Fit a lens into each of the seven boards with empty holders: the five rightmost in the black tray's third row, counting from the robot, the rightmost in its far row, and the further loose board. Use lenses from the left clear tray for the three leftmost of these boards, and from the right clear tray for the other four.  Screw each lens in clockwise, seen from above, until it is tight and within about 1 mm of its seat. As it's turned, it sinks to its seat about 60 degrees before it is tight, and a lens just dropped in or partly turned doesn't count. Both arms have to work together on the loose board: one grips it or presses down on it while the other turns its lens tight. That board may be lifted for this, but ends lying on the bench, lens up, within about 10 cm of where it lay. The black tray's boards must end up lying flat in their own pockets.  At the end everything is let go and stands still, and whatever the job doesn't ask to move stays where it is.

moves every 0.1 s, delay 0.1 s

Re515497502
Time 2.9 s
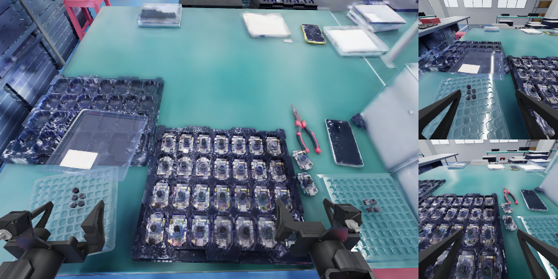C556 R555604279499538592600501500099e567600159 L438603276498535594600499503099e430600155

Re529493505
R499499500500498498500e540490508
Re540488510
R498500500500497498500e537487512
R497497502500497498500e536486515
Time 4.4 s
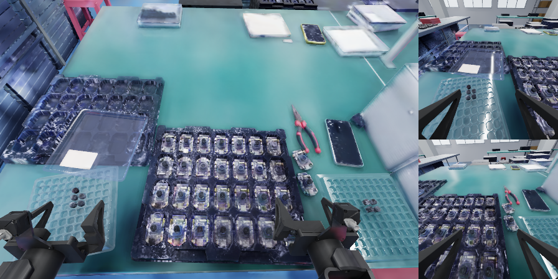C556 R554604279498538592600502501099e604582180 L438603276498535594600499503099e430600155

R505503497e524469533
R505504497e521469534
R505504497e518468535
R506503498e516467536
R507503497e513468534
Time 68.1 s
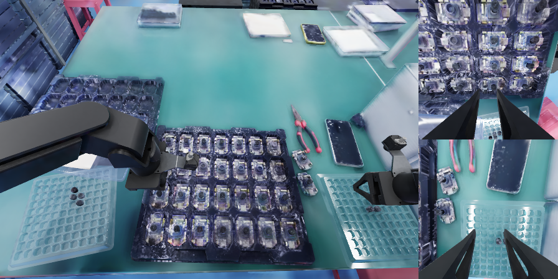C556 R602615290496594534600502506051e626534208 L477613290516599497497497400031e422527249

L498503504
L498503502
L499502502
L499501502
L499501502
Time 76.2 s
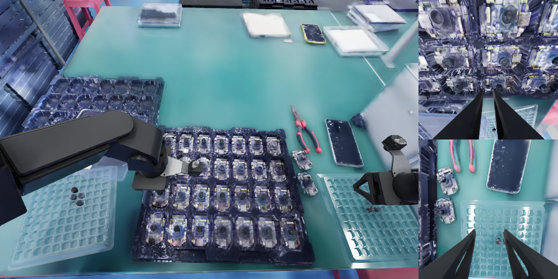C556 R602615290496594534600502506051e626534208 L474620293497600500496500400019e430529251

L500504500
L500504499
L500504499
L500504498
L500503499
L501502499
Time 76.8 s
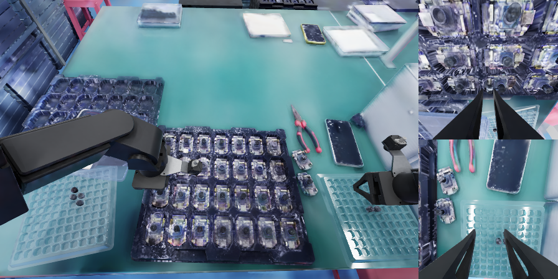C556 R602615290496594534600502506051e626534208 L474620294497600500496500400019e431529251

L501502499
hold
L499502499
hold
hold
L500501499
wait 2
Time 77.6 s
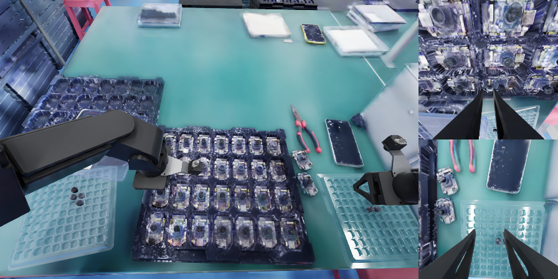C556 R602615290496594534600502506051e626534208 L474621294497600500496500400019e431529251

hold
L500501499
L501501498
L500502498
L501501498
L501501499
L501502499
L501503499
L501503499
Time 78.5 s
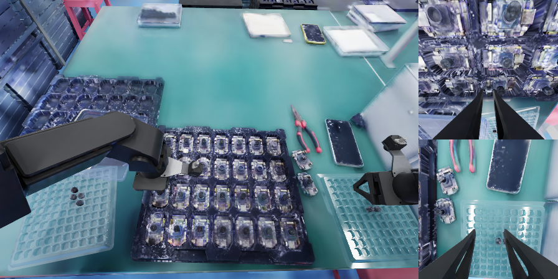C556 R602615290496594534600502506051e626534208 L474622293497600500496500400019e431530251

L501503500
L500503501
L500503501
L500502500
L500502500
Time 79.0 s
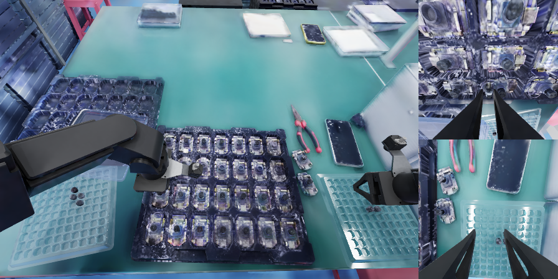C556 R602615290496594534600502506051e626534208 L474623293497600500496500400019e432531251

L501502500
L501502500
hold
hold
hold
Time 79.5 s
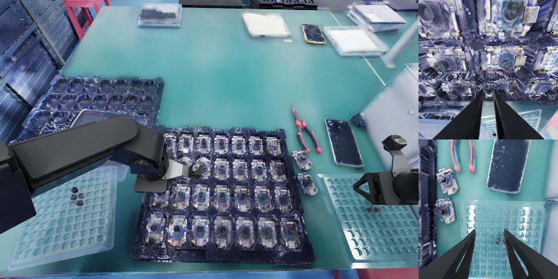C556 R602615290496594534600502506051e626534208 L474624293497600500496500400019e432531251

L500501500
L500502500
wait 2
L500499500500500500495
L500499500500500500495
L500499500500500500492
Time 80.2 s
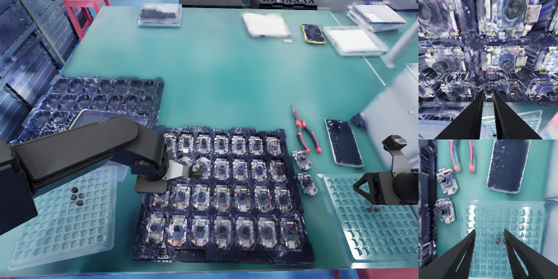C556 R602615290496594534600502506051e626534208 L474624293497600500496500400015e432531250

L500500500500500500493
L500500500500500500494
L500500500500500500495
L500499500500500500495
L500500500500500500505
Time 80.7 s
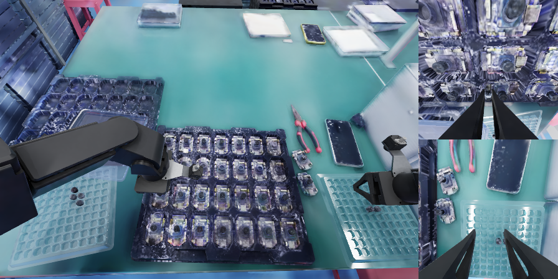C556 R602615290496594534600502506051e626534208 L474624293497600500496500400012e432531250

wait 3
L500498500
L501497501
L501495502
L501493502
L502492502
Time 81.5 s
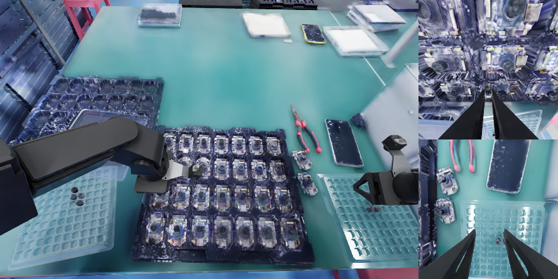C556 R602615290496594534600502506051e626534208 L474624293496600500496500400012e432531251

L501490503
L501487504
L502484505
L501481504
L499479503
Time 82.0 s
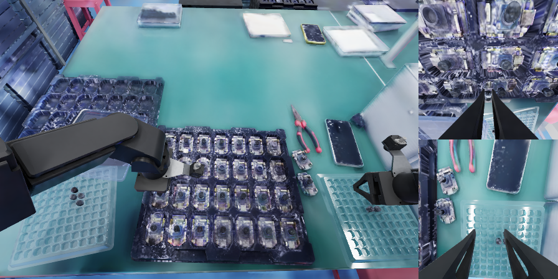C556 R602615290496594534600502506051e626534208 L474621293495600499496499400012e432530251

L498484503
L498490504
L500494502
L500495502
L501495502
L500495502
L500495502
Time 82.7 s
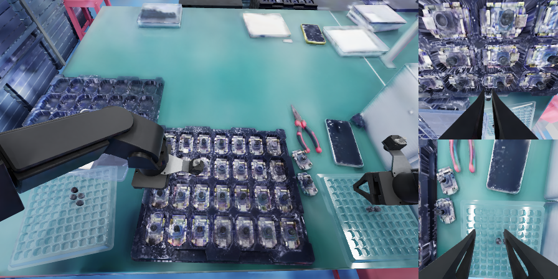C556 R602615290496594534600502506051e626534208 L474618293496600499496499400012e430528251

L499496502
L499498501
hold
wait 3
L500498500
L500496500
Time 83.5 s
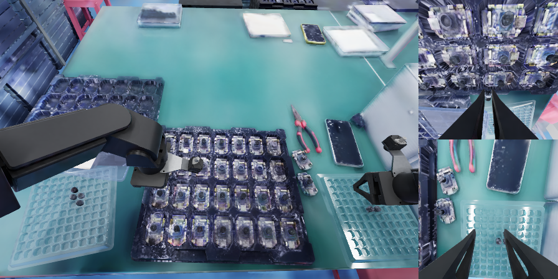C556 R602615290496594534600502506051e626534208 L474617293496600500496500400012e429527251

L499494498502498498500
L498494496504496496500
L495493490506493492500
L495492486507491490500
L496496479508491489500
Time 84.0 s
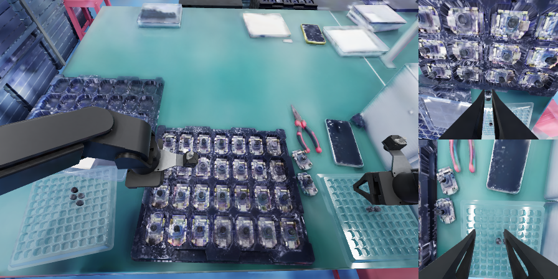C556 R602615290496594534600502506051e626534208 L472612294503600508507508401012e420526248

L498503476508490488500
L500508470507491487500
L499507473508490488500
L498505475508490488500
L499505476508490488500
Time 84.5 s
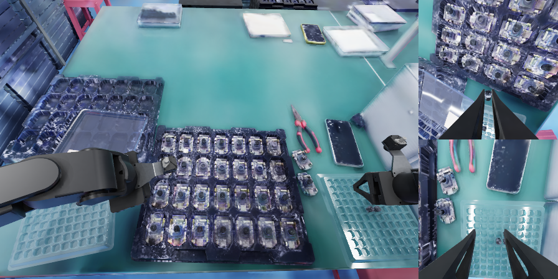C556 R602615290496594534600502506051e626534208 L468611288518594530532523408012e400532237

L498505475508490488500
L497505475508490488500
L497505475507489488500
L497505477508489488500
L498504477508489488500
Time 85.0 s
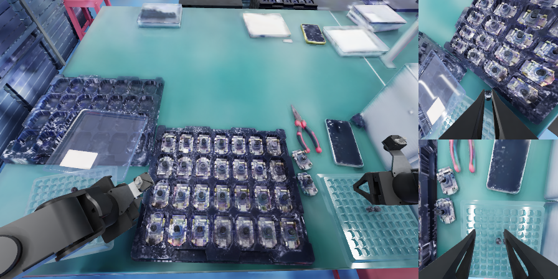C556 R602615290496594534600502506051e626534208 L465611281526581552557530424012e389541225

L497505476508489488500
L497505478508489488500
L496505477507489488500
L496504479508488488500
L495505479508488488500
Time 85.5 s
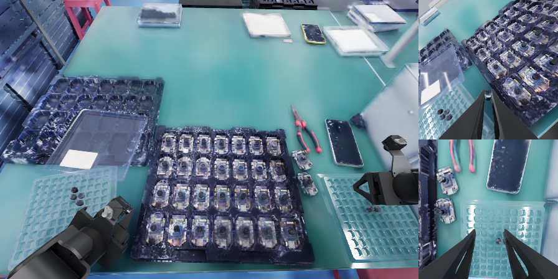C556 R602615290496594534600502506051e626534208 L462610274527564572579528445012e384552213

L496506478508489488500
L496505479508488489500
L496504480509488489500
L498504480509488488500
L501514479508488487500
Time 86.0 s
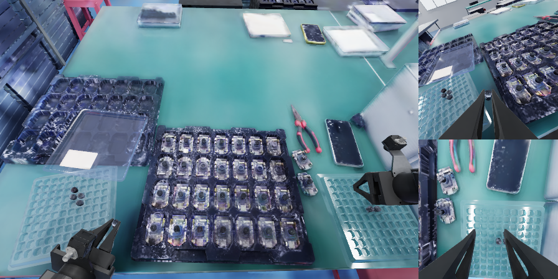C556 R602615290496594534600502506051e626534208 L456610267519543588593520470012e384563201

L502521480507489487500
L501522486502493493500
L495522490502493496500
L494516493505492495500
L497520489502492495500
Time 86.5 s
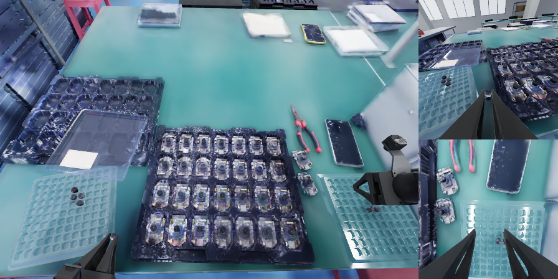C556 R602615290496594534600502506051e626534208 L455613262512527596599507486012e388575189

L500522488500495496500
L499516493501496497500
L497515495501496499500
L500514493
L502514494
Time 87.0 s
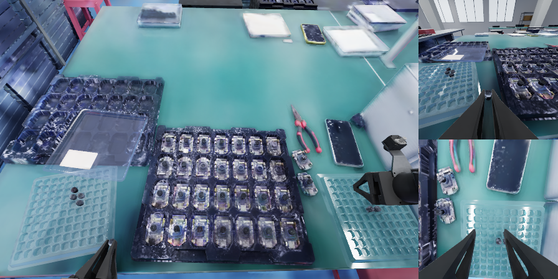C556 R602615290496594534600502506051e626534208 L454618259505522597600501494012e392580183

L501514495
L501514496
L502514495
L502511495
L502509495
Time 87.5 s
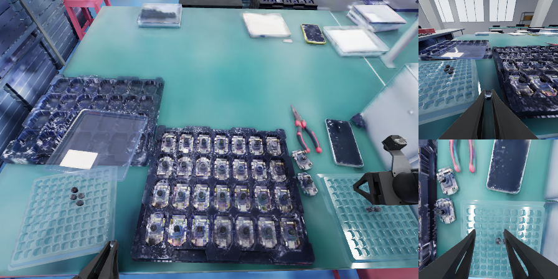C556 R602615290496594534600502506051e626534208 L454620259505522597600501494012e393581182

L502508495
L502508495
L502508495
L501506496
L501503498
hold
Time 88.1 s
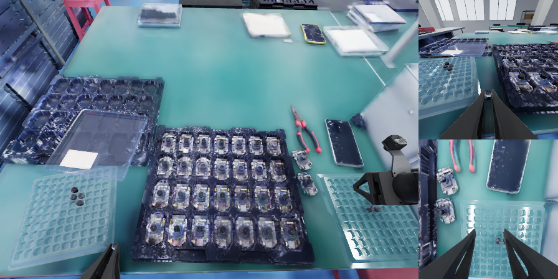C556 R602615290496594534600502506051e626534208 L454622258505523597600501495012e393582181

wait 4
L500502500
L501504500
L500506500
L500505500
L499504500
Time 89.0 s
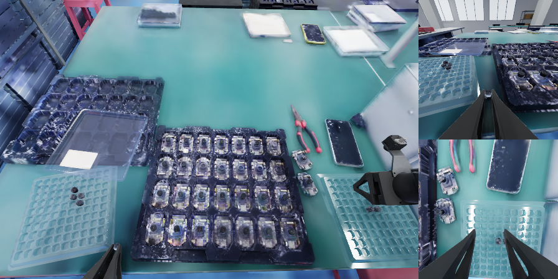C556 R602615290496594534600502506051e626534208 L455623258505523597600501494012e394582181

L499503501
L500502501
L499502501
L499502500
L499502500
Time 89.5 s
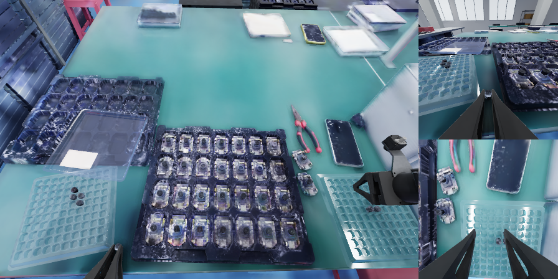C556 R602615290496594534600502506051e626534208 L455624258505523597600501494012e394583181

L499502500
L499503501
L499504500
L499504500
L499505500
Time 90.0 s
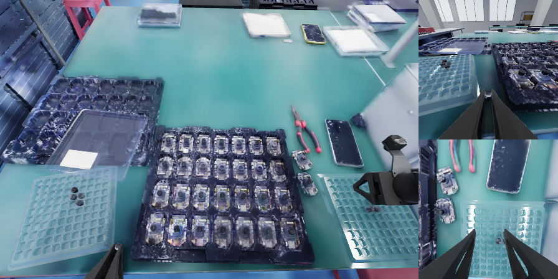C556 R602615290496594534600502506051e626534208 L455625258505522597600501494012e395583181

L499505500
L500500500500500500500
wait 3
L500500501494500500500
L500499501487500500500
L500500500500500500500
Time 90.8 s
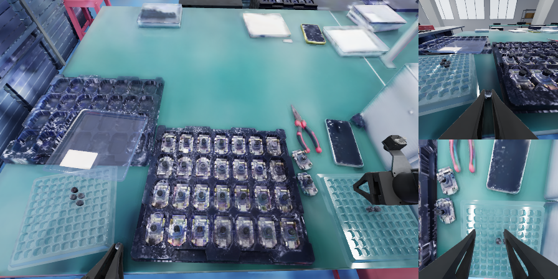C556 R602615290496594534600502506051e626534208 L455625259504527596600500496012e395583181

L500500500500500500500
L495509497494498502500
L499499502
hold
hold
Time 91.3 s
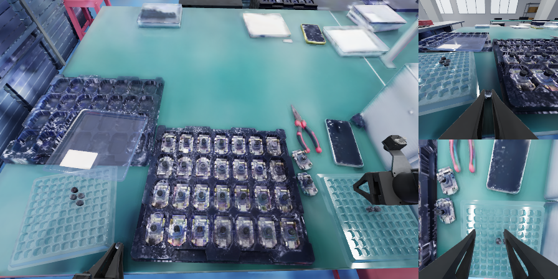C556 R602615290496594534600502506051e626534208 L455625259504529596600500496012e395582182

hold
hold
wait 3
L500500500499500499522
L500500500499500499522
L500497501501500500515
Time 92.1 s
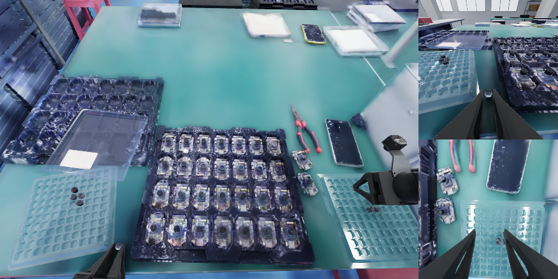C556 R602615290496594534600502506051e626534208 L455626259503531595600500496024e395582183

L500497502
L500498501
L500497501
L499498501
L500499501
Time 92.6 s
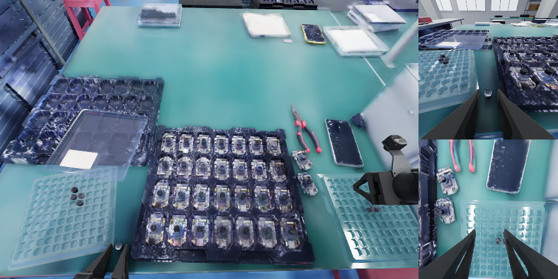C556 R602615290496594534600502506051e626534208 L455626259504531595600500496032e395582183

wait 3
L500497501
L500495501
L501491501497501500500
L501489501494502500500
L500488501491503501500
L500492500487504502500
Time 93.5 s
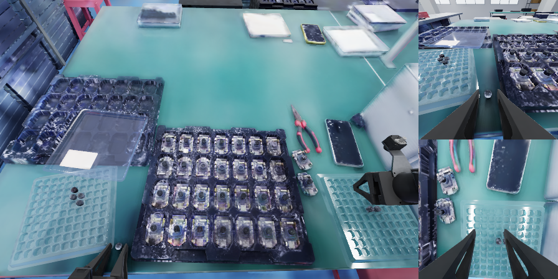C556 R602615290496594534600502506051e626534208 L455624259504539592600500496032e393580185

L503492500486504501500
L502492501486504501500
L503494500486504501500
L500494500486504501500
L500495500485503501500
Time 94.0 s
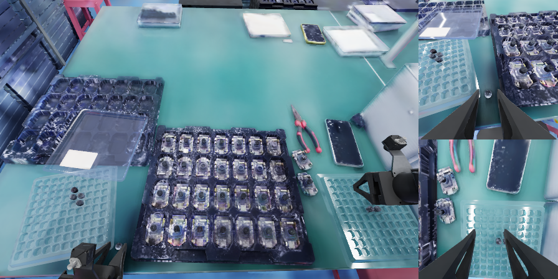C556 R602615290496594534600502506051e626534208 L455623258507562578599501490032e389572195

L499494502485503502500
L502496502485504501500
L500498502486504501500
L498501501492502501500
L497503501
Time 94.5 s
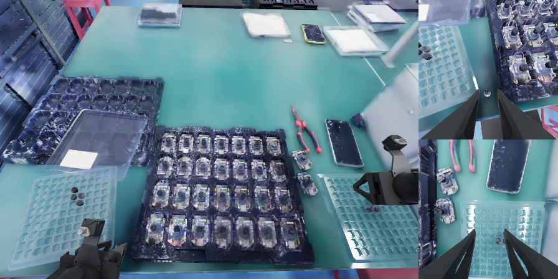C556 R602615290496594534600502506051e626534208 L456622259510581558599499485032e387565204

L498507498
L497509498
L497508498
L498506498
L498505497
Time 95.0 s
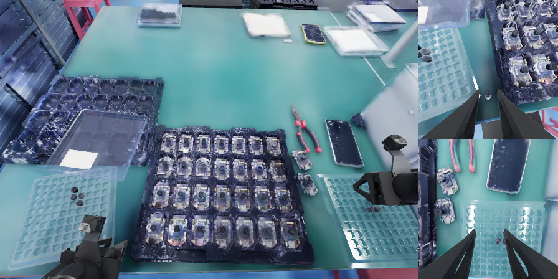C556 R602615290496594534600502506051e626534208 L455623260510580558599499484032e387564205

L498505497
L498505497
L498505497
L498505497
L499504497
L500502498
hold
